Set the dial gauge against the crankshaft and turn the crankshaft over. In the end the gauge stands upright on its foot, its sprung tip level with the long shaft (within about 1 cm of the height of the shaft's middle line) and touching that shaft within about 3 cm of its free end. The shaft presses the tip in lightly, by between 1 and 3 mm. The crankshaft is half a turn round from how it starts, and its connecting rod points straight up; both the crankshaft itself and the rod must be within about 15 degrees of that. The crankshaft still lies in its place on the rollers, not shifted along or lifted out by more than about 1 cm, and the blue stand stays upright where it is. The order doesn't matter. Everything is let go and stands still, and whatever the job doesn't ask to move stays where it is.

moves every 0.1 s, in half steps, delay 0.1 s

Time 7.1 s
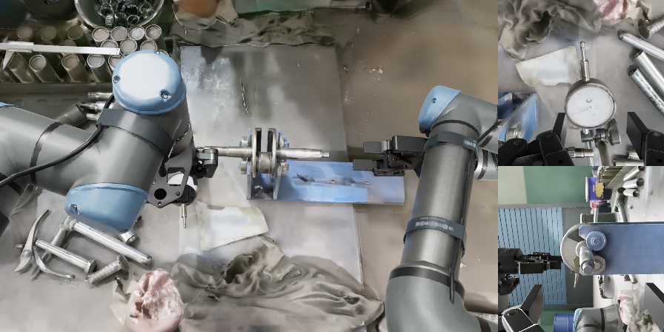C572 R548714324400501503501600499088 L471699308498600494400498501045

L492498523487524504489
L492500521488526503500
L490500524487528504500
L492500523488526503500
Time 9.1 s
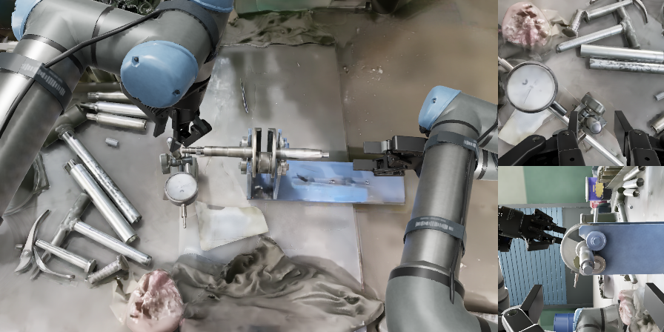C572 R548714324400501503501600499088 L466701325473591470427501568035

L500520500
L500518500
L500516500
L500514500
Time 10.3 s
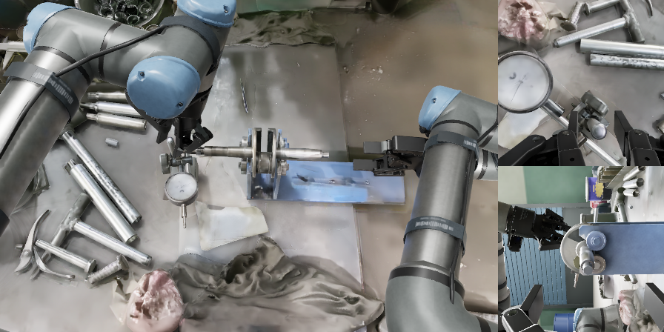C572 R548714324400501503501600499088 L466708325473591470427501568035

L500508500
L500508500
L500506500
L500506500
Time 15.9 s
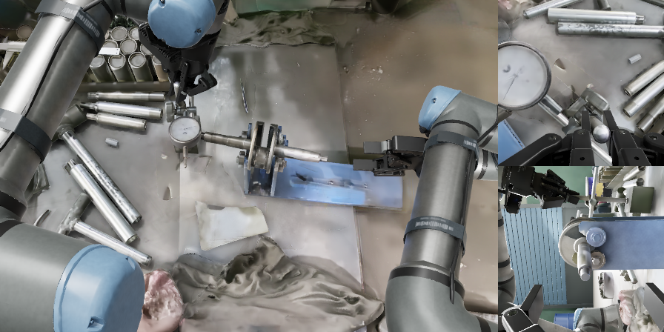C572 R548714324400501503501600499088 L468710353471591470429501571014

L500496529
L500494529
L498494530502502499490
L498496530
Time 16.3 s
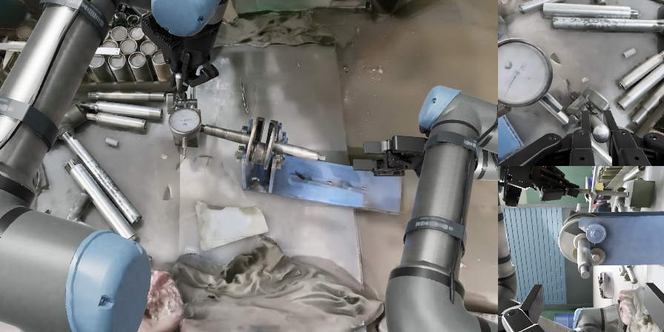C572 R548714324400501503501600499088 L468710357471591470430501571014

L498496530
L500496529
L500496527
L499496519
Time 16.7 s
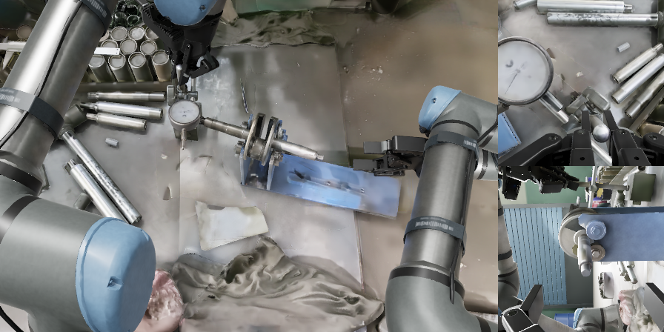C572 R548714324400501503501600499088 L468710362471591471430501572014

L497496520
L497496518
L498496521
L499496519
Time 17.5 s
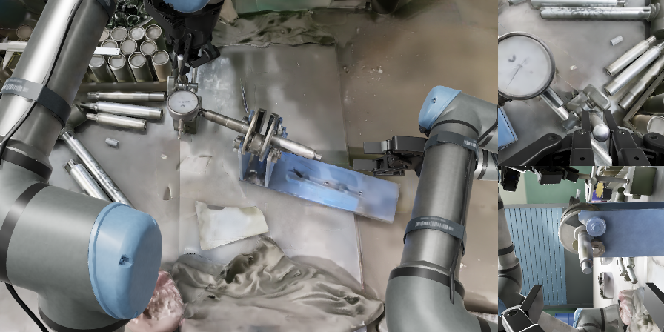C572 R548714324400501503501600499088 L469710367471591471431501572014

L498498513
L498498513
L498498513
L499498511
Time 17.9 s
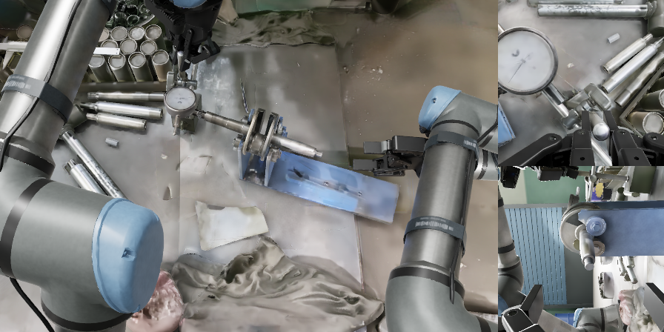C572 R548714324400501503501600499088 L469710368471591471431501572014

L499498511
L498498509
L498500507
L499502504
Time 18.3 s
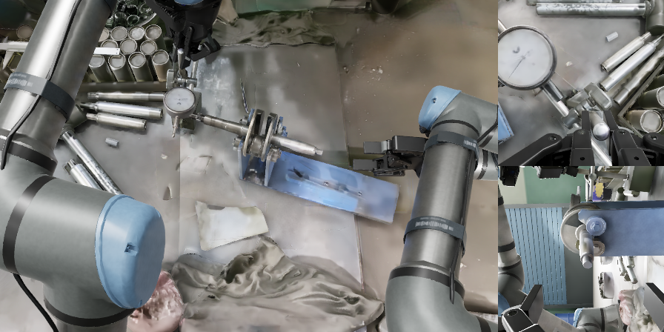C572 R548714324400501503501600499088 L469710369471591471431501572014

L499504504
L499506502
L499508502
L500500500
hold
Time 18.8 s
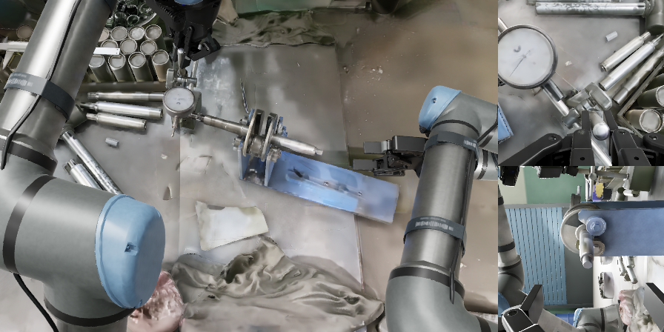C572 R548714324400501503501600499088 L469710370471591472431500572014

L500498500
hold
hold
R497500490503506491500 L501492502
R496500478507512481500 L501488502
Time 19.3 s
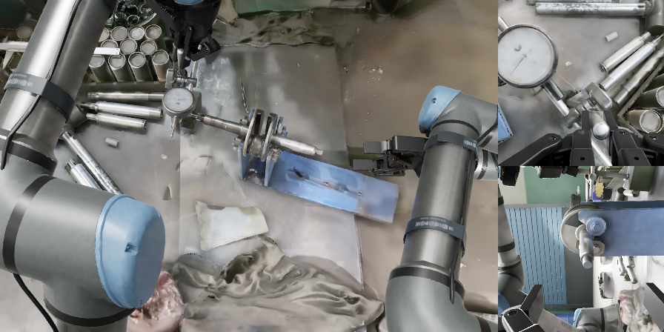C572 R548715324400502504502600500088 L469710369471591471431501572014

R495496468509516474500 L501484502
R491494471509516474500 L501484502502498499490
R486496473509516474500 L501482504502496499490
R484496475507514475500 L501484504504494499490
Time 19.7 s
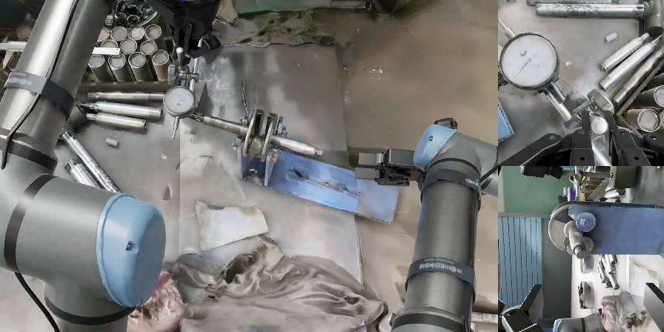C572 R546715319402516513517598504088 L469708370471591471430501572014

R481496478507514475500 L500484506506492498490
R477498480507514475500 L499490504506488498490
R473500479507516475500 L499486504508488498490
R473500481508514477500 L501488504507488496490
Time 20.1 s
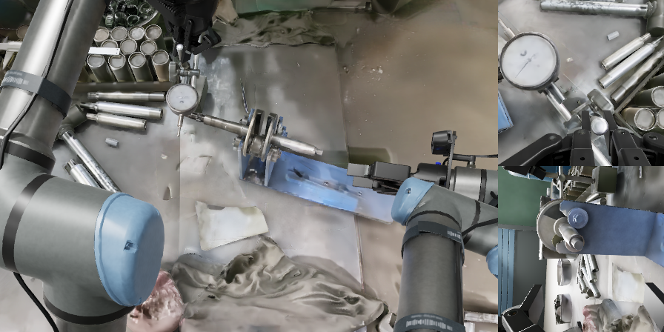C572 R543715315408531523533594507088 L469707371474592472426499568014

R473502485508514477500 L501488504507488496490
R471502486508514477500 L501492502507486496490
R478500490505510482500 L498492501506490498490
R479500492506510484500 L498492501506492498490
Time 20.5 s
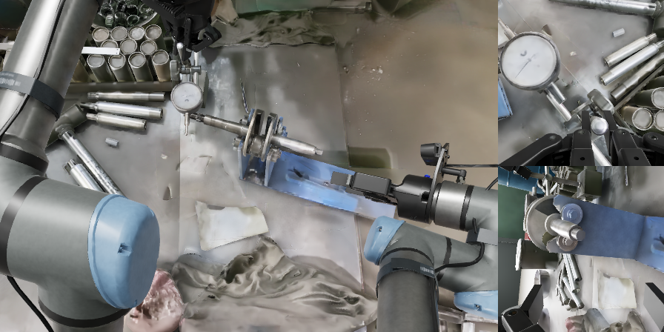C572 R538716312416543534548587507088 L469706371478594474421498561014

R477502494505510482500 L498492501504494499490
R468504491506514477500 L500494500506492498490
R475502493505510482500 L500494500504494499490
R475502493506510484500 L500492500
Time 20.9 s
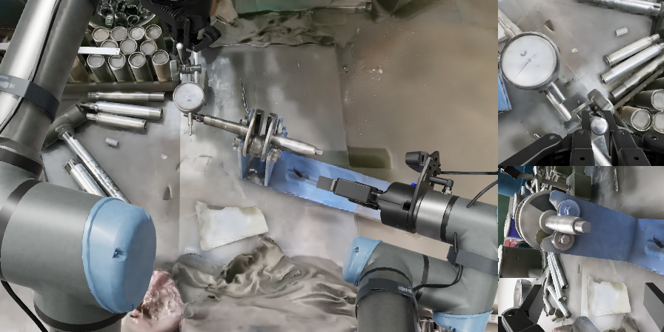C572 R534716310425552541559581506088 L470706371480595475418498558014

R474504495507510481500 L498492501
R467504495506512479500 L498494501
R472502496507510481500 L498494501
R474504497505510482500 L500494500
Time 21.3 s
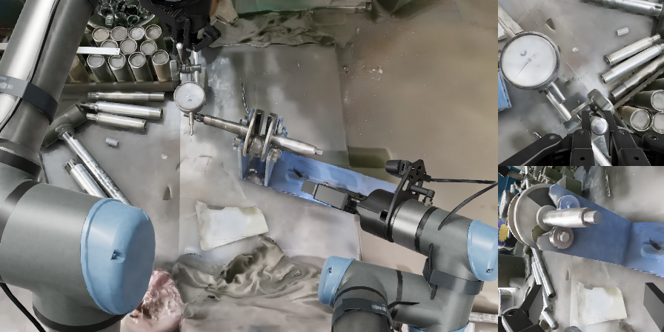C572 R529717310434558548568573505088 L469706371480595475418498557014

R472504498507510481500 L500496500
R468506499506512479500
R470504498507512481500
R471506500505512482500
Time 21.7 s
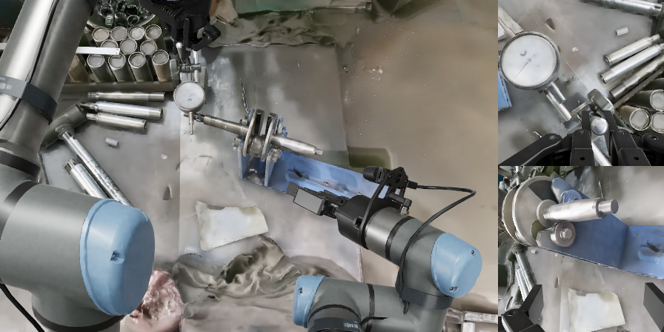C572 R524719309445564554577564503088 L469705371480595476418497557014

R471506502507512481500
R470506503506512479500
R473506502507510481500
R473506502505510482500
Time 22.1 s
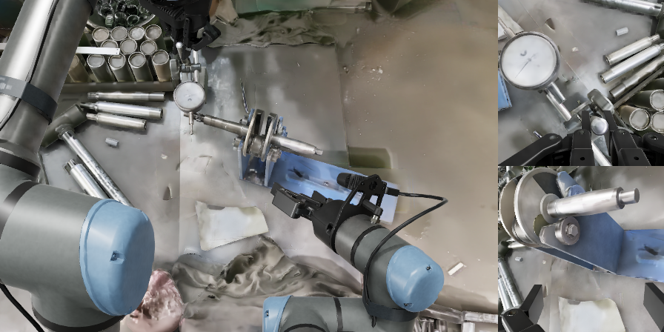C572 R519720310457567560584554499088 L469705371480595476418497557014

R472508504507510481500
R468508505506512479500
R475508505507510481500
R475508505507512481500
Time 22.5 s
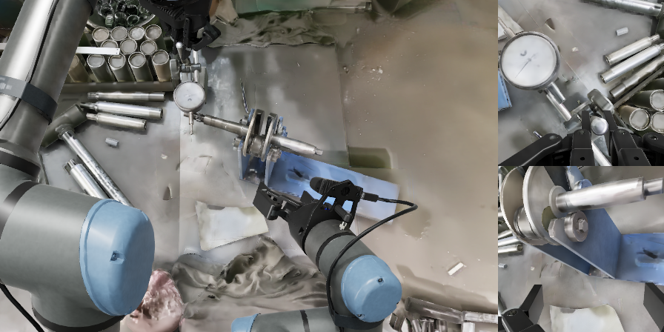C572 R514722311470569565590544495088 L469705371480595476418497557014

R475508507507512481500
R471510509506514479500
R479508508505510482500
R479510508507510481500
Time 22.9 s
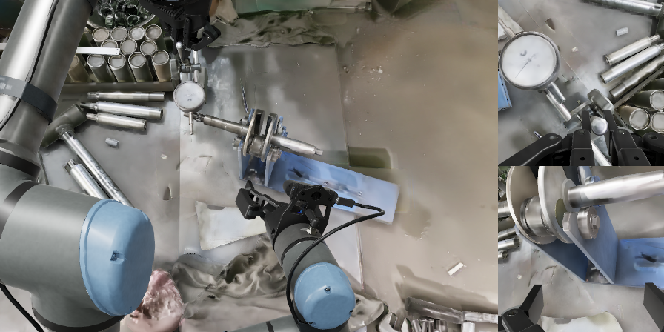C572 R510724312484570570594533489088 L469705371480595476418497557014

R481512512506512479500
R475516514508514477500
R482510510506510484500
R483512511506510484500
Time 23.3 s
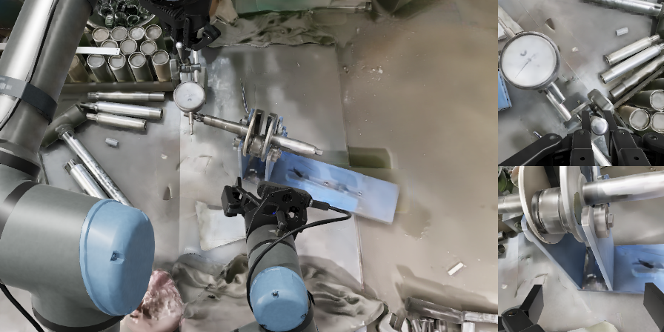C572 R506726314498568574596521483088 L469705371480595476418497557014

R485514513506512479500
R480520518507514475500
R485518521509514474500
R488518524509516474500
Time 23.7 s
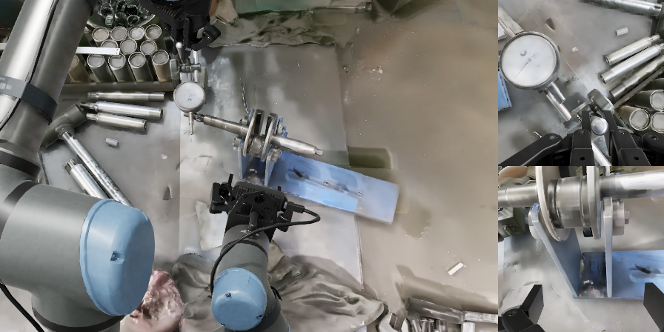C572 R504729317513564576597509476088 L469705371480595476418497557014

R490518524509516474500
R496518522506510484500
R501516518502504493500
R506514519
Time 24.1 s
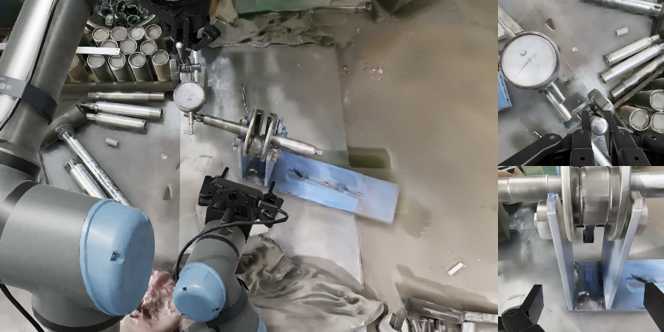C572 R503732321525559577595499470088 L469705371480595476418497557014

R503512518
R503512518
R501508512
R503508512
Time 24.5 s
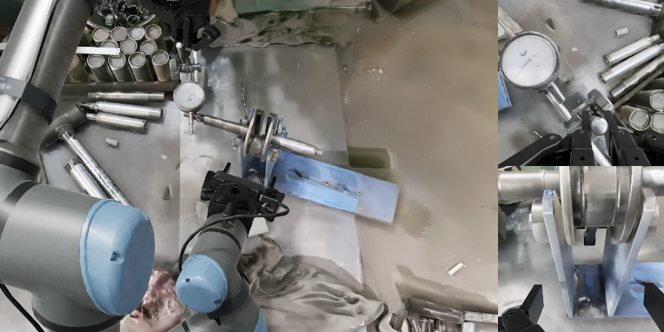C572 R504734324525559577595499470088 L469705371480595476418497557014

R503506510
R503508512
R503506510
R503506510
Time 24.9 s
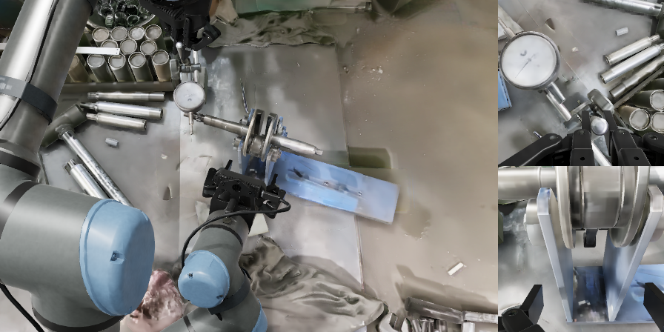C572 R504736325525559577595499470088 L469705371480595476418497557014

R502506508
R500506508
R500504506
R500504506
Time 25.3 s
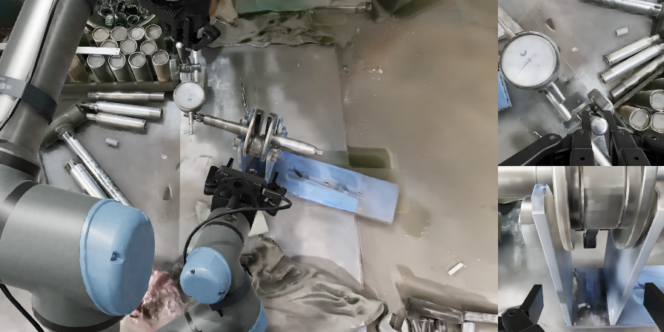C572 R505736327525559577595499470088 L469705371480595476418497557014

R502504506
R502504506
R502502506
R501502504
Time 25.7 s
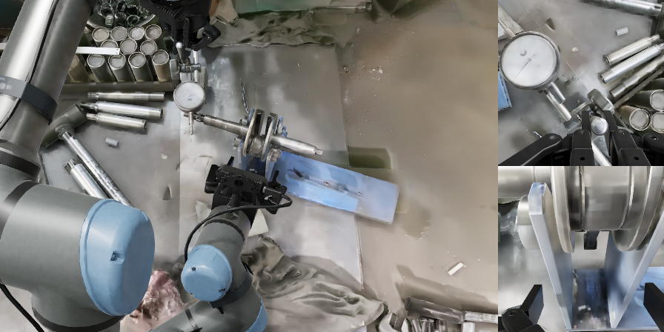C572 R505737328525559577595499470088 L469705371480595476418497557014

R501502504
R501502504
R500504506
R500504506
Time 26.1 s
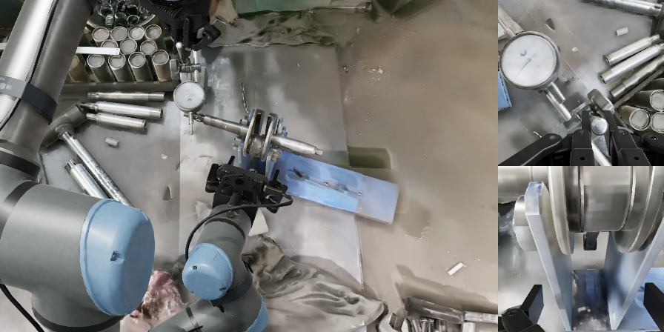C572 R505738328525559577595499470088 L469705371480595476418497557014

R500504506
R501502504
R501502504
hold
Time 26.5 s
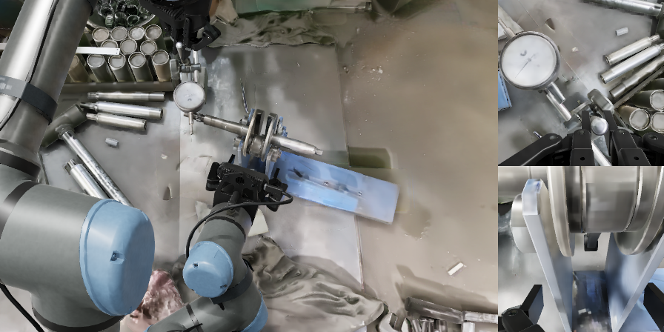C572 R505738329525559577595499470088 L469705371480595476418497557014

hold
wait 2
R501500502500498500460 L500500500496500501490
R501500502500498500460 L500500500490500503490
R500500500500500500460 L500500500487500506490
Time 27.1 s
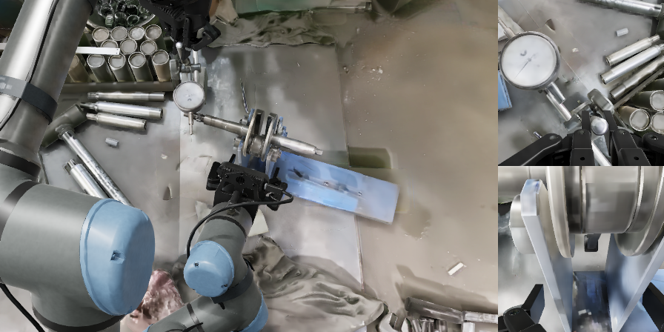C572 R506738329525559577595499470069 L469705371479594474418498557014

R498500501500500500460 L499504498487500506490
R498500501500500500460 L499504498487500506490
R498500501498500501460 L501504498487500504490
R499500498500498500460 L500502500490500503490
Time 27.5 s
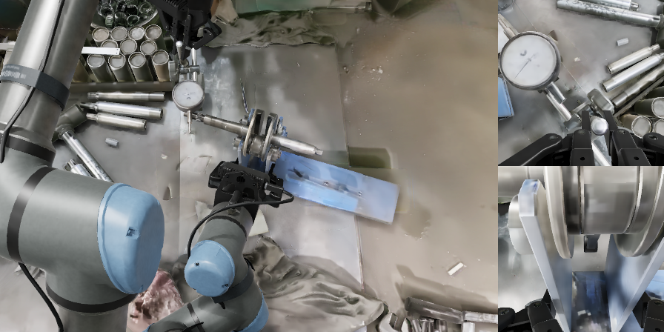C572 R506738329525559577595498470063 L469705371476591466418500557014

R501500496500496500490
R502500491500492500490
R503500489500492500490
R506500484500488500490 L502504499
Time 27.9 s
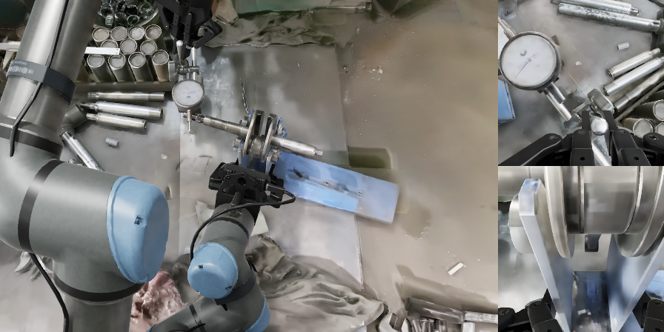C572 R505738328522559578596499474063 L469705371476590464418501557014

R508500483500488500490
R509500487498490501490
R509500489500492500490
R509500489500492500490
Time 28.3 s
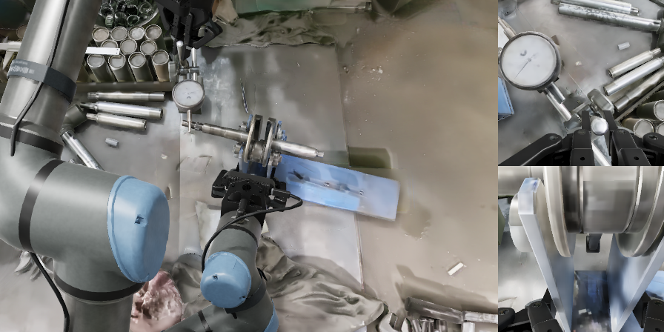C572 R506738326516559579598499481063 L469705371476590464418501557014

R511498486500492500490
R510500491
R510500491499496498490
R510500493501496498490
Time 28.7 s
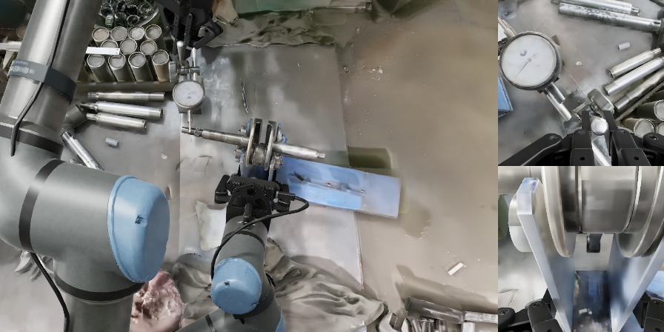C572 R506738325512559580599499485063 L469705371476590464418501557014

R510500491501494498490
R510500491500494500490
R508500493
R508500493500496500490
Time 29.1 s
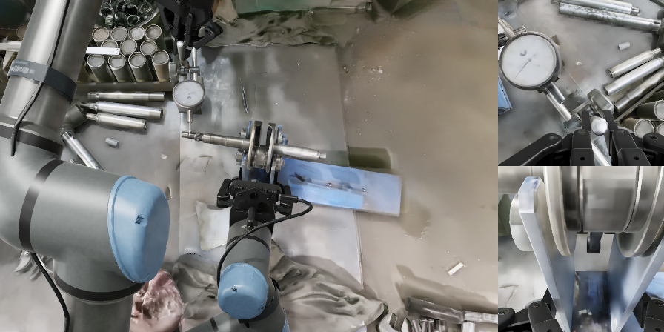C572 R507738323509559580599499489063 L469705371476590464418501557014

R508500493
R508500493500496500490
R508500493
R508500493499496498490
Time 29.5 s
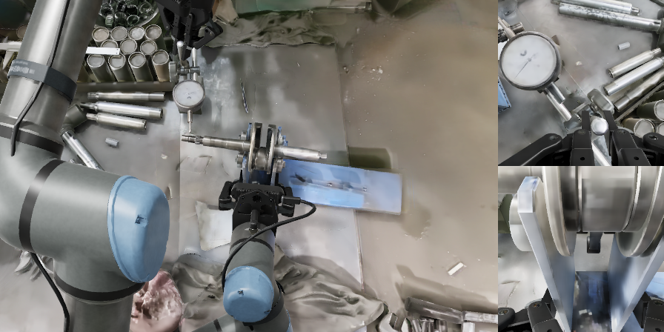C572 R507738323507559581600500492064 L469705371476590464418501557014

R508500493
R508500493499496498490
R508500493
R508500493500496500490
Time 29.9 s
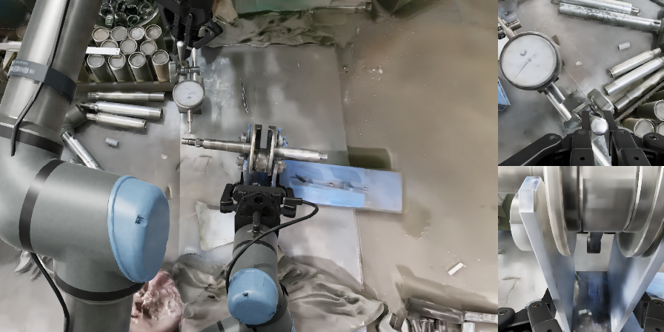C572 R507738322506559581600499494063 L469705371476590464418501557014

R507500494
R507500494500496500490
R507500496
R507500496
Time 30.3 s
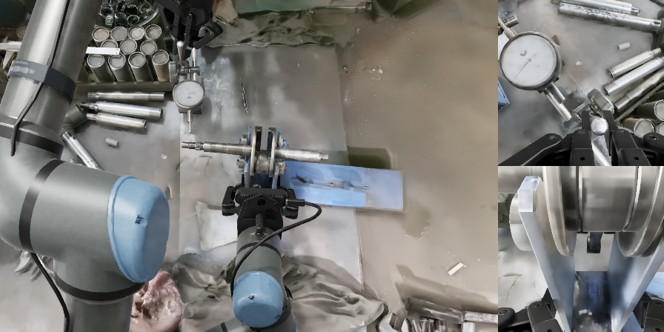C572 R507738321503559581600499497064 L469705371476590464418501557014

R506500498
R506500498
R506500498
R506500498
R506500498
R506500498
R506500498
R508500498499498498490 L499508498
R510500497499494498490 L498516494
R512500497499492498490 L498520494
R512500497500492500490 L499514496
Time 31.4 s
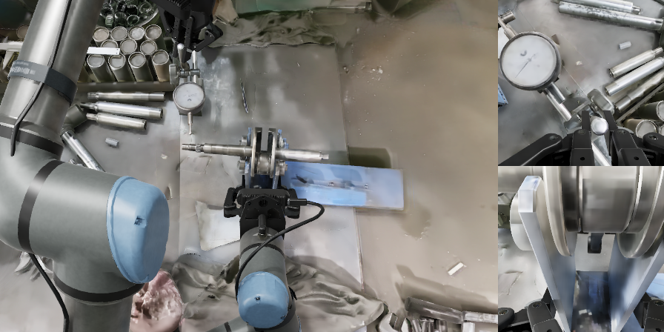C572 R508738321500559581600499501064 L469708370476590464418501557014

R512500497 L500510500
R510500497 L500510500
R508500500500502500514 L500504500
R508500500500502500511 L500504500
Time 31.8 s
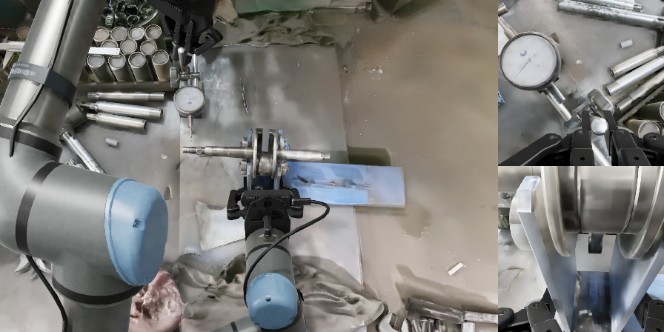C572 R508738320498559581600499503064 L469710370476590464418501557014

R504500501500504500524
R499500502499506498519
R495492491499508498512 L500500500500500500521
R497484482500506500500 L500500500500500500521
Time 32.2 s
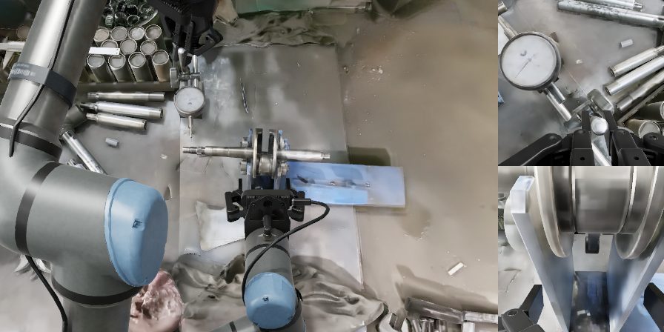C572 R509738320501559580600498500088 L469710370476590464418501557014

R496478472502506501500 L500500500500500500521
R498484480 L500500500500500500513
R498484478
R500482477
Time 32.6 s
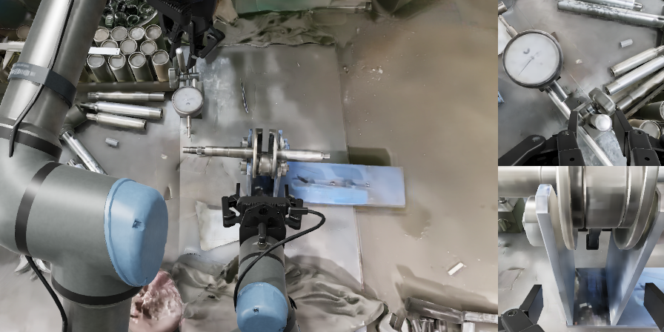C572 R508735316503559581600499497088 L469710370476590464418501557035

R498480473
R500480473
R500480473 L499500498
R505480475495498506500 L499488498
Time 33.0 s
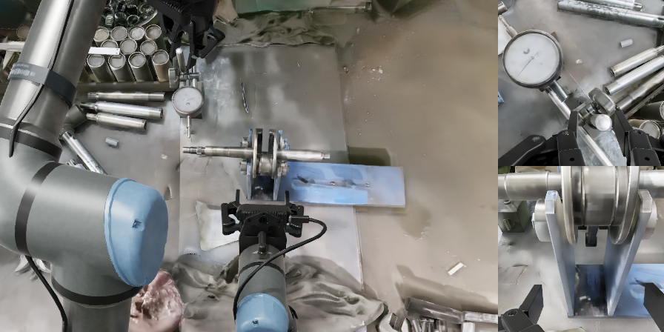C572 R508732311503559581600499497088 L469710370476590464418501557035

R509482483491494513500 L500476500
R514484485491490519500 L501466502
R513486488493492519500 L501472502
R516486489492492517500 L500474500
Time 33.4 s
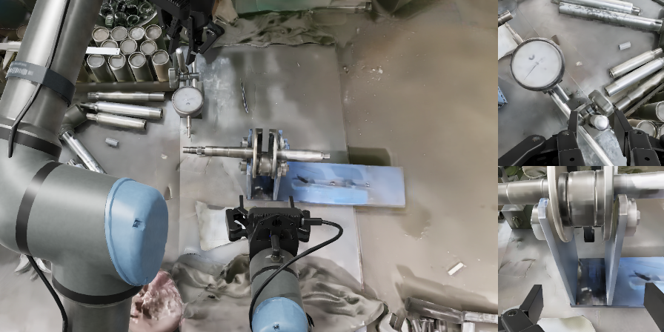C572 R510729309493562578600508502088 L469705370476590464418501557035

R516486489491492517500 L500472500
R518484490491490517500 L500470500
R516486491492492517500 L500470500
R521484492491492519500 L503484491506490498540
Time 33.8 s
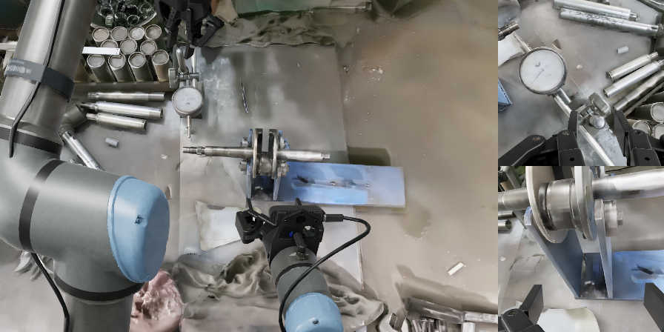C572 R513727307482565574598519506088 L469699370476590464418501557035

R524484491490490522500 L505496482512482497540
R527480492490488524500 L505504474515476495540
R527482494490488524500 L503500476515478495539
R528484496490488524500 L503502476515478495528
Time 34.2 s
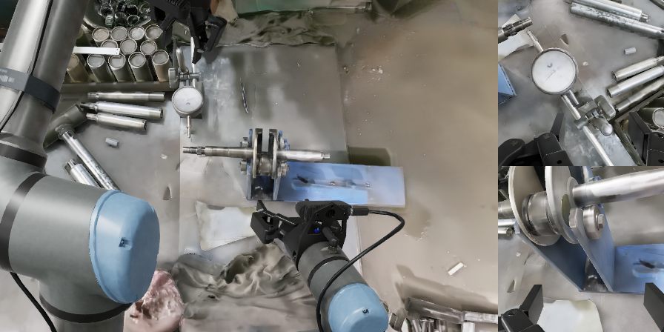C572 R517724305468566568594533511088 L470699366482593469412499547071

R530486495488488524500 L505502475515478495516
R520492496492492515500 L501502483510484497505
R520490498492494515500 L504500484510484497500
R521492500492492515500 L503500482510482497500
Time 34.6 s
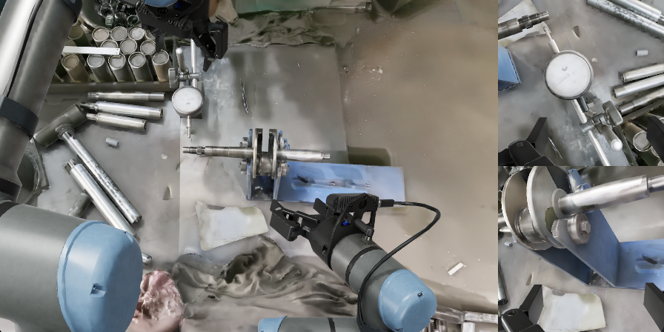C572 R521722305457566562588545514088 L471699363487596474407497537087

R530486502490490522500 L503502476513478496500
R519492501492492517500 L501502483510484497500
R521492500492492517500 L502502485512484497500
R523492501492492517500 L503500482512482497500
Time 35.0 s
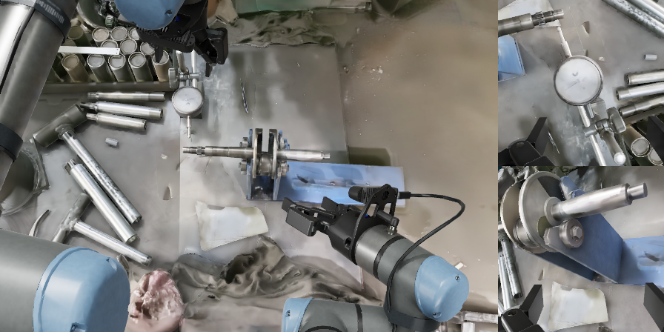C572 R525720305446563556582555516088 L472699359491598480404497526087

R530488504490490522500 L503500476513478496500
R521492502492492515500 L501500483510484497500
R522492504492492515500 L501502483510484497500
R523492506492492517500 L503502482512484497500
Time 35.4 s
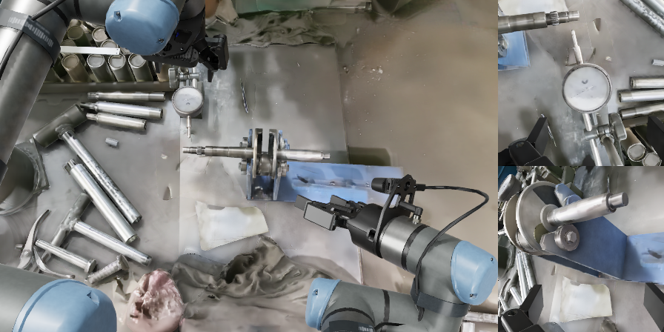C572 R529719305437560549574565518088 L473700356495599486401497515087

R529490508490490524500 L503502476515478495500
R520494504492492517500 L504500484512486497500
R521494506492492515500 L505502482510484497500
R521494508491492517500 L505502482512482497500
